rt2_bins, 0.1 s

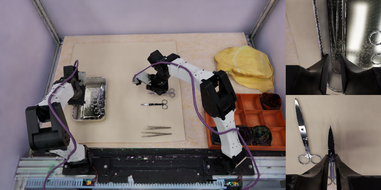R 354 -18 41, -2 33 -94, 100 1 -2, 10. L 290 377 48, 32 17 -93, 2 -99 -17, 18. Camera -162 27 960, 48 3 -88, 1 -100 -3

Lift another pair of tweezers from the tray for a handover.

0 128 128 125 129 128 127 255 128 128 125 128 128 128 224
